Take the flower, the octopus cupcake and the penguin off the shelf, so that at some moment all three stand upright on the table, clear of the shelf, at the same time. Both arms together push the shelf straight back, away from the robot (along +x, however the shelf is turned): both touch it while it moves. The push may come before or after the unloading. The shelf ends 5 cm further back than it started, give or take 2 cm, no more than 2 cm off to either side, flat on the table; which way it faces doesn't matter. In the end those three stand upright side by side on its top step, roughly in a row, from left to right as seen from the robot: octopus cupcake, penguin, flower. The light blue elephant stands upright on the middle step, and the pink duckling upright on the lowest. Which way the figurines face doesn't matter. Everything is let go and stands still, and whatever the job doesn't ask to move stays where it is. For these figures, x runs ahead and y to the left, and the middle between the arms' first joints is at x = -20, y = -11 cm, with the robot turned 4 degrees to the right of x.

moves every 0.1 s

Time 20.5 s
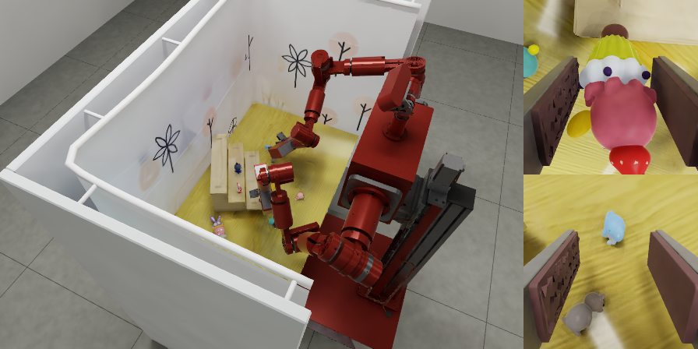C553 R516812522456572554578500563037e560727540 L507801448504593536477466591039e529784392

L490505487502481488490e506503499
L491505488502481487490e504502499
L490505488501481488490
L490504488501480488490
L490504488502480488490
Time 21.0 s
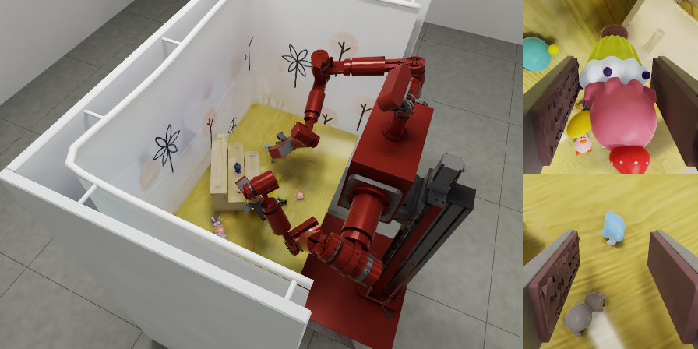C553 R516812522456572554578500563037e560727540 L501804441511591541438474574039e531785392

L490505488502481488490
L488505487503483487490
L486506486503486486490
L482508483505495483490e473499479
L478509480507503480490e458498466
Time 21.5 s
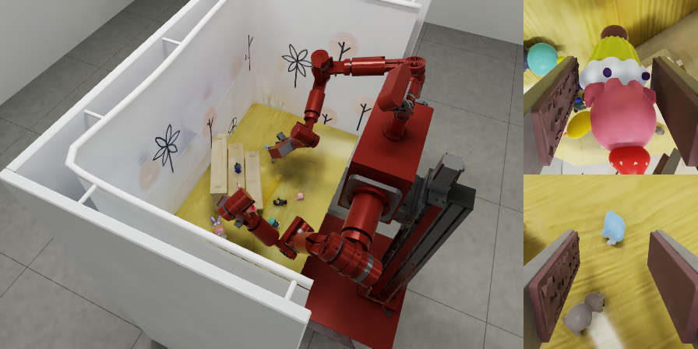C553 R516812522456572554578500563037e560727540 L494808433528582550420491559039e526785387

L478512482506504484490
L483515487505503488490
L492517493503502493490
L496516496e496507479
L499509499e499506484
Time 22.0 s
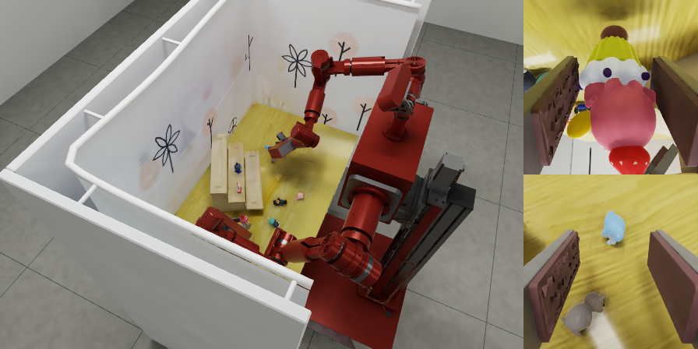C553 R516812522456572554578500563037e560727540 L488815429541574553422499562039e516785376

L500504498
hold
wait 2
R496507505 L499504500499498502490
R492513510 L499509500497496503490
R488519515 L500509500497497502490
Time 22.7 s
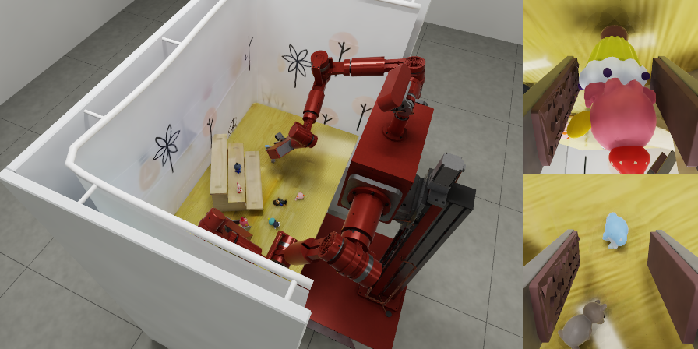C553 R514815524456572553577500563037e561729541 L488818428538576552420499560039e517787374

R486524518 L500506500499498501490e502505490
R489519514e505519509 L500503500500498500521e499504488
R493513510e505517507 L500502499499499500521
R497507505500501500493 L500501500499500500511
R500502501500501500493
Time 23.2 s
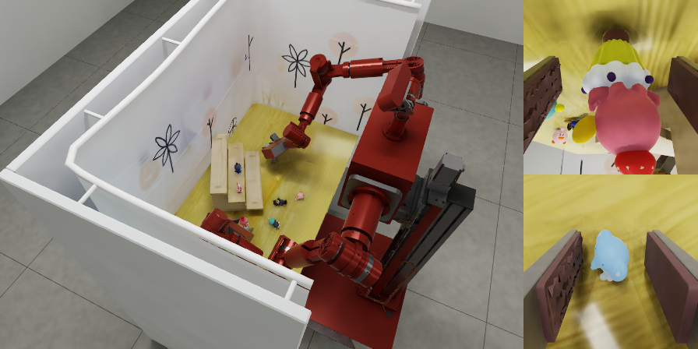C553 R510822530456572554578500563033e563735545 L488819429537577552419499558059e518788372

R500500499500500500485
R500500500500500500485
R500500500500500500486
R500500500500500500488
R500500500500500500489
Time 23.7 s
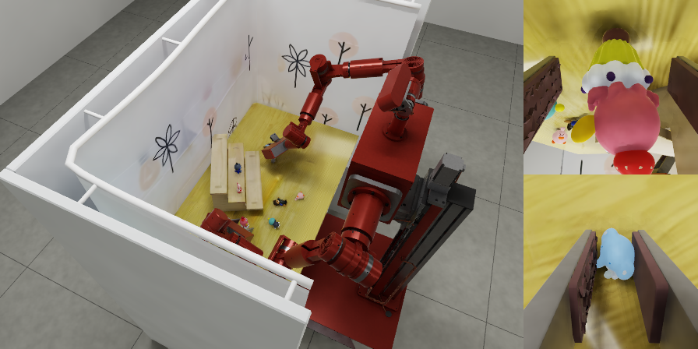C553 R510822530456572554578500563018e563735544 L488819429537577552419499558059e518788372

R500500500500500500493
R500500500500500500493
R500500500500500500493 L497493495
L494486491
L490476486
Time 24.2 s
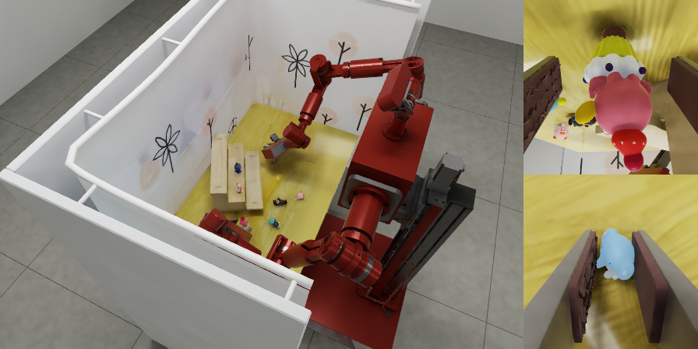C553 R510822530456572554578500563018e563735544 L486815426537577552419499558059e515786371

L487469483e478488491
Re503507504 L489473490502508506493e479488490
Re503509504 L493481498504516511493
R500493501 L497484505505523515485
R499484500 L498486506505526518485
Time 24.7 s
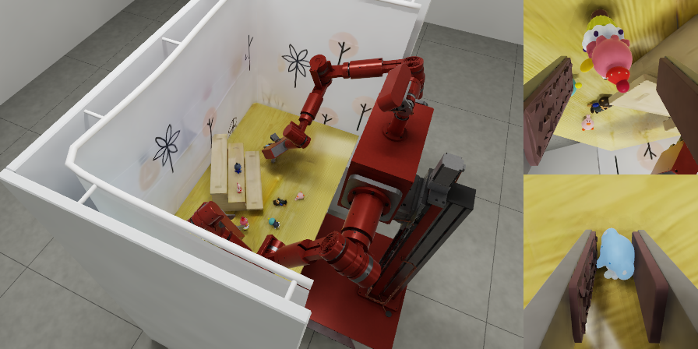C553 R510821530457572554578500563018e563736545 L482803424536580548438482576044e506780369

R490473494500496500490 L499487509506527518485
R481466488500492500490 L499487511506527518488
R472461482500489501490 L499486512506527518493
R466459477500487501490 L500487511505526518500
R462460474500486501490 L500487512505526518500
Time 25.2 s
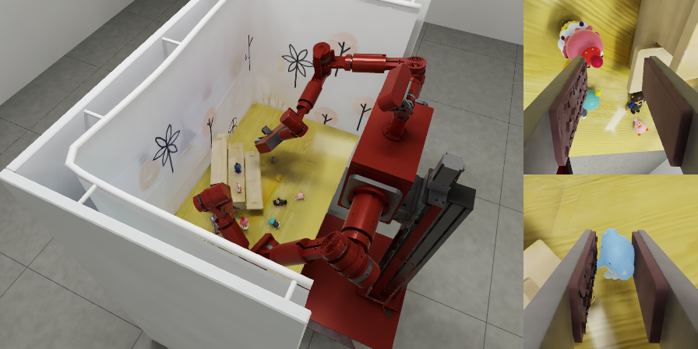C553 R500805523449572547567499574018e562725545 L483797429530586540487462592030e500775370

R460462474500486501490 L499488512506527518500
R460468474499487500490 L499488512506527518500
R461473475499488500490 L499488513506527518500
R470486480500491501490 L499489514506527518500
R478497485500493501490e498511493 L499490514505526518500
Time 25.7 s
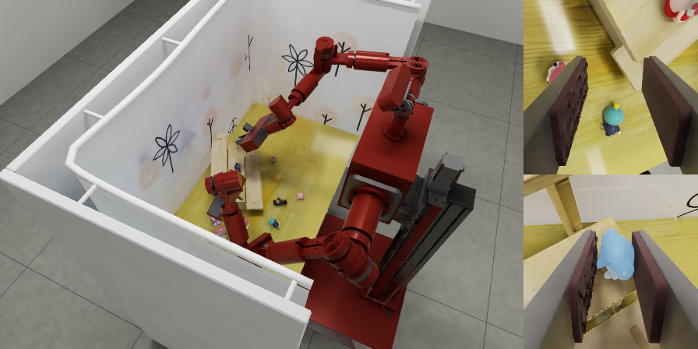C553 R480790510439571534549500587018e560716540 L482791436520590538546457578030e495769370

R488507493500496500490e499516497 L499490514506526518500
R496513498 L499490515506527518500
R499508500 L499491515506527518500
R500502501 L499491515506526518500
L499492515505526518500
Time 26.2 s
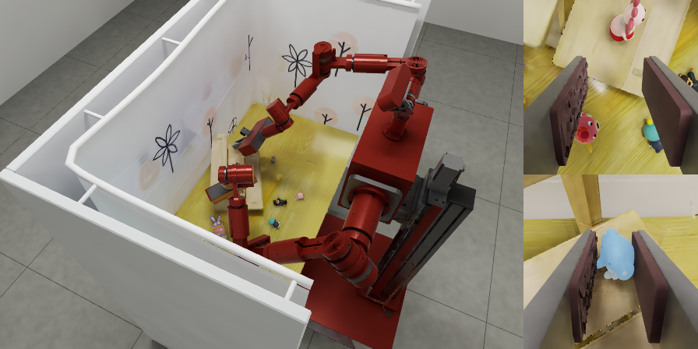C553 R477793507438572531545500589018e560721538 L482786445507591541591477533030e491765370

L500492516505526518500
Re501510502 L500493514505522515500
Re501512503 L499494511504519513500
L499496507503512509500
L500498504502507505500
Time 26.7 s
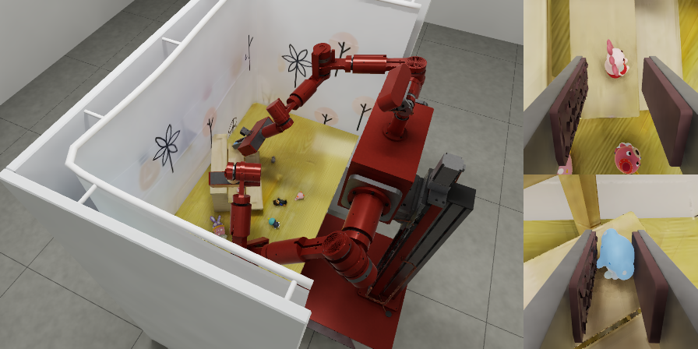C553 R477793508438572532546500589018e560723539 L482782451501588547600499500030e489762369

L500499502501503502500
hold
hold
hold
hold
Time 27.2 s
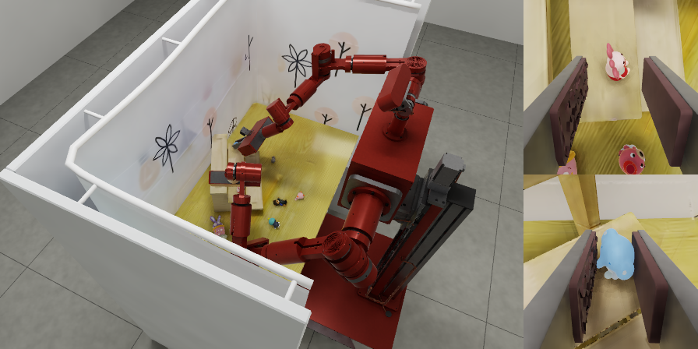C553 R477793508438572532546500589018e560724539 L482782451501588547600500498030e489763369

hold
R500504500 L501505502500497500500
R500508500 L502509503500493500500
R500508499 L501516506500493500500
R500506500 L500520510500494500500
R500503500500500500519 L501517509500497500500
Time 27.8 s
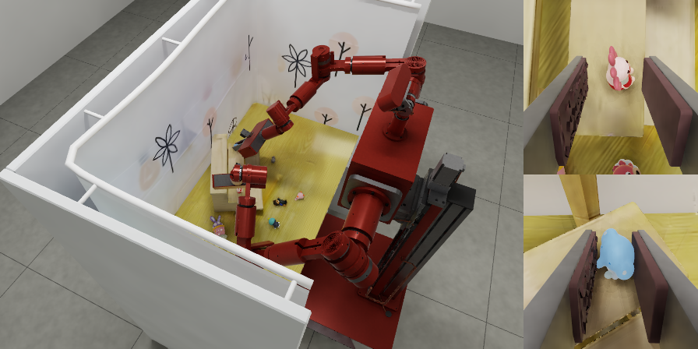C553 R477796508438572531545500589018e560725539 L482788454496588547600501508030e492767369

R500501500500500500519 L501513506
R500500500500500500510e501507501 L500507503500500500493
Re501507501 L500502501499500499493
L500500500500500500485
L500500500500500500485
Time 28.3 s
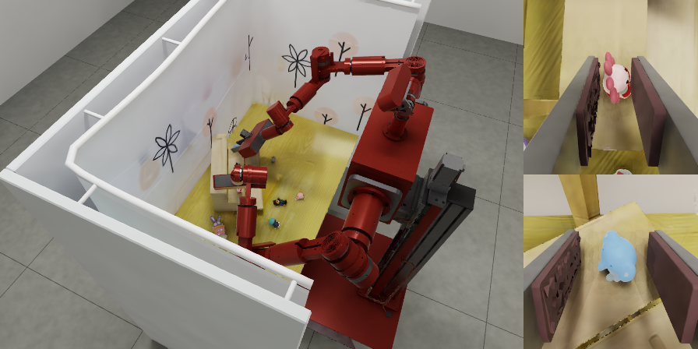C553 R477796508438572532545500589036e560727539 L482791455496588547600500508017e493768370

L500500500500500500489
L500500500500500500492
L500500500500500500492
L500500500500500500495
L500500500500500500495
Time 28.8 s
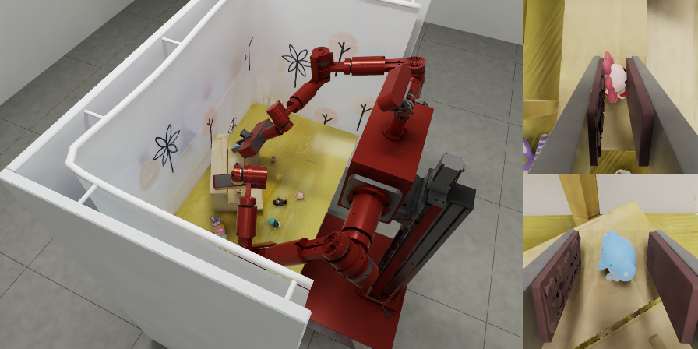C553 R477796508438572532545500589036e560727539 L482791456496588547600500508011e493768370

R505494498
R510487495
R516479490
R520472485
R512477482498493493515
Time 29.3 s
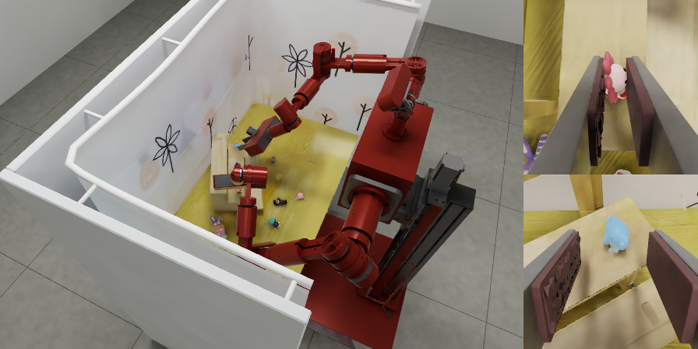C553 R484788502439574530543499590041e560722539 L482791456496588547600500508011e493768370

R503484480495486487515
R496489482494485486505 L501492500
R493493482494485486500 L502483501
R494496487496490490500 L511490508500504500490
R497497492497495494500 L520501513500507500490
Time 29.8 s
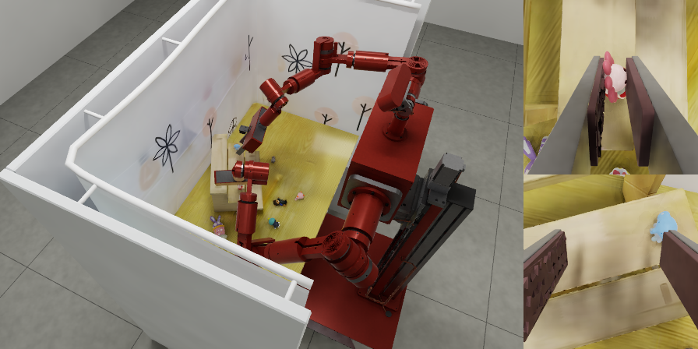C553 R482784495453587511521499598050e560718540 L485788457497588547600500505011e493766373

R499499496499497497500 L534514520500511500490
L544522526500514500490
L550526529500515500490
L550527530500516500490
L551527530500516499490
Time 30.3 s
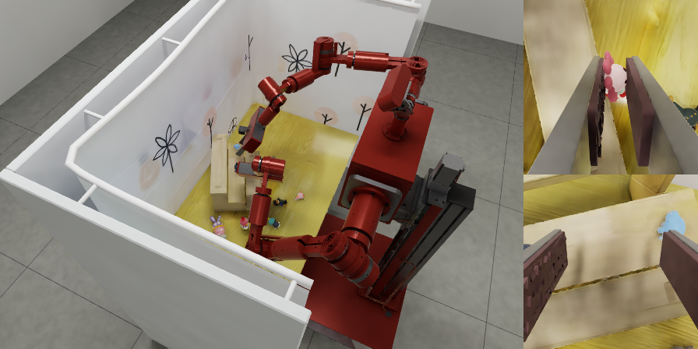C553 R482783494454588510519499598050e560718539 L509800471510588546598500478011e500771381

L551527530500516499490
L542527525500513500490
L532527519500510500490
L517523510500506500490e520513506
L507519504e518515501
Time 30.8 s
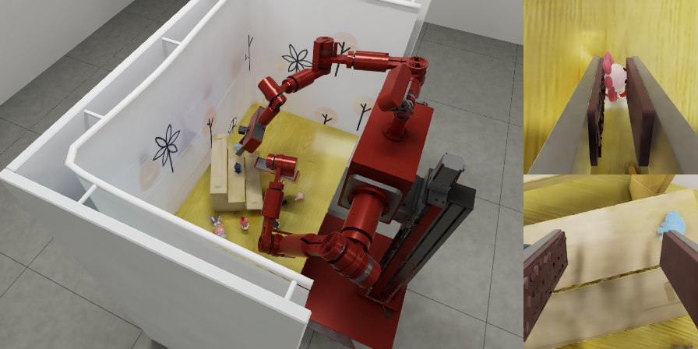C553 R482783494454588510519499598050e560718539 L525813481518588543592500460011e509776388

L502510501
L500503499
hold
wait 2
L500504500
L500508499
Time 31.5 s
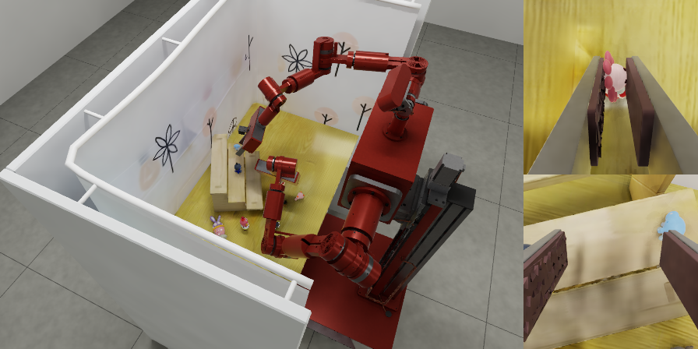C553 R482783494454588510519499598050e560718539 L526815481519588543592500460011e511778388

L500508499
L499506499e509507500
L500503500500500500519e508506501
L501502500500499500519
L500501500500500500511
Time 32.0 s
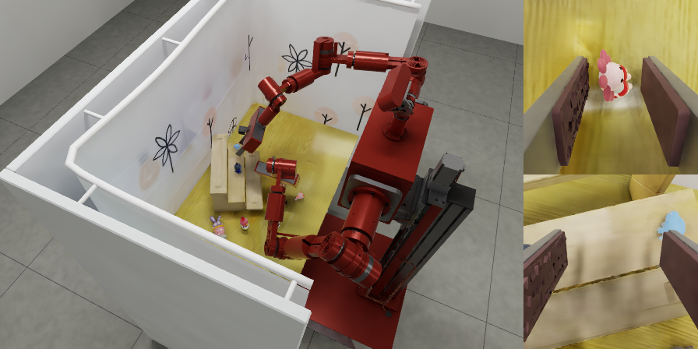C553 R482783494454588510519499598050e560718539 L526818481518588544592501461029e514780387

hold
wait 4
L499493496
L497486493
L493477487499498500517
L489472480499496500517
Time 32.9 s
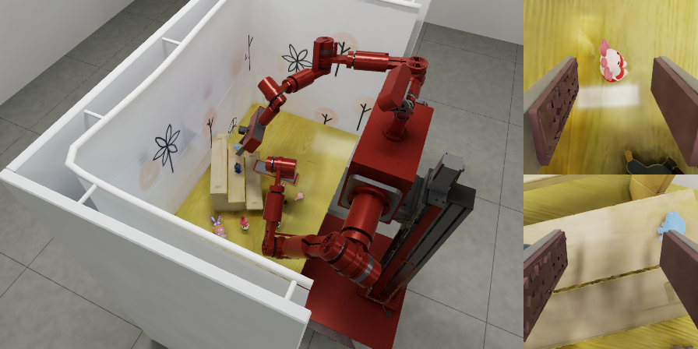C553 R482783494454588510519499598050e560718539 L525812478518588543592500461040e512779387

R500492498 L479474469497490500506
R501485497 L471478460494485500500
R502489486 L468479457493483501500
R503496477 L468479456492482501500
R505505468 L467482454492481500500
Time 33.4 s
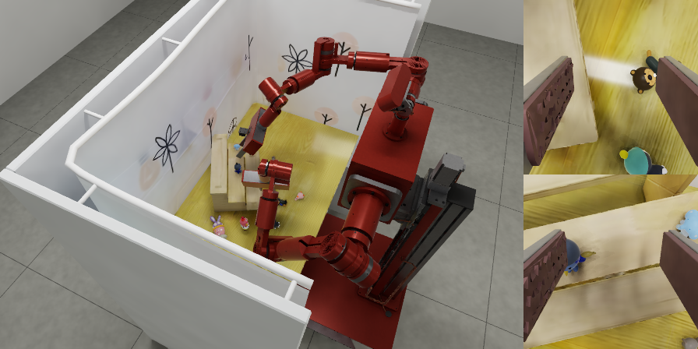C553 R483779488454588509519500598050e559715535 L510800458507593537599498487046e505776382

R506511465 L467484454493481500500
R505510472 L466494453493481501500
R504507482 L466501453492481501500e489497481
R502503492 L471508458493483500500e498504486
R500501497 L476512465495486501500
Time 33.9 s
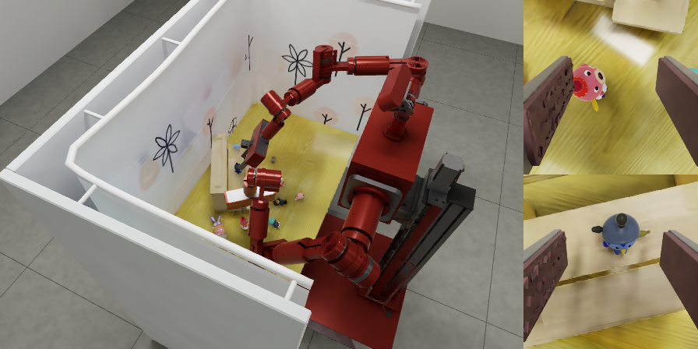C553 R485782476453588509519500598050e558717525 L491799432495597523597499525046e503776376

L486511476497490501500e532520516
L492508486499494500500e531516520
L498505494500496499500e511506505
L499501498
hold
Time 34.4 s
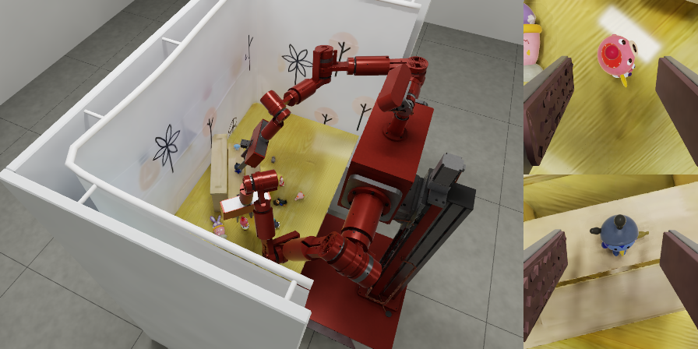C553 R485782476453588509519500598050e558717525 L487801427493598520595500533046e513782381

hold
hold
hold
R499504501500496500500
R497508502500492500500
R492517504500494500500
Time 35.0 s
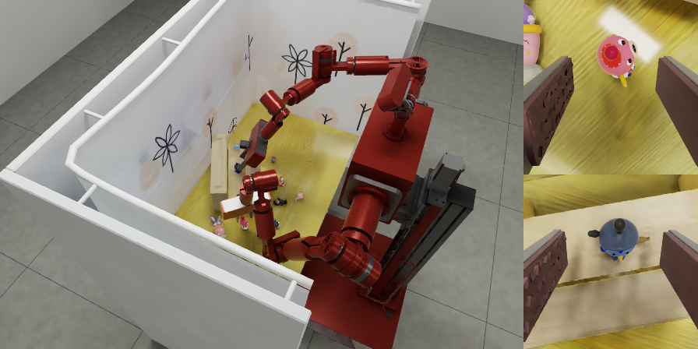C553 R483785477453588506512500599050e558718527 L488801427493598520595500533046e513782381

R489523503500495500500
R491520501
R493514501
R497507500500500500493
R500502500500500500493
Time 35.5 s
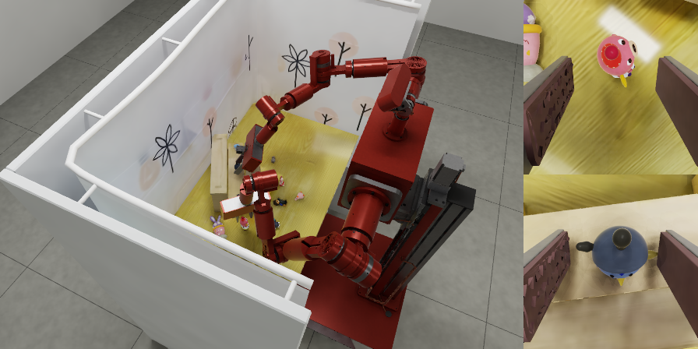C553 R480792478453588504509500600046e558723527 L488801427493598520595500533046e513782381

R500500500500500500485
R500500500500500500485
R500500500500500500485
R500500500500500500485
R500500500500500500493
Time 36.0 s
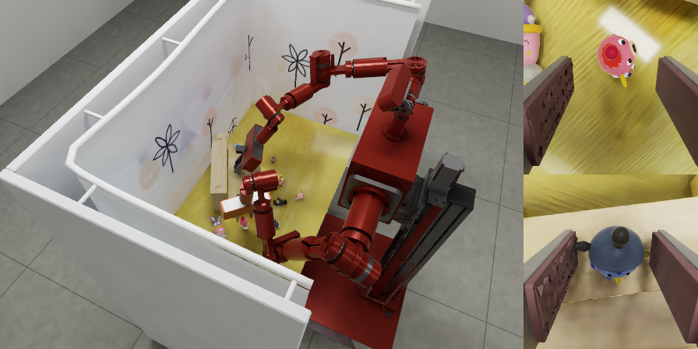C553 R480792478452588505509499600039e558723527 L488801427493598520595500533046e513782381

R500500500500500500493
R501492500500500500493
R501484500
R511489504500503500490
R520496509499506500485
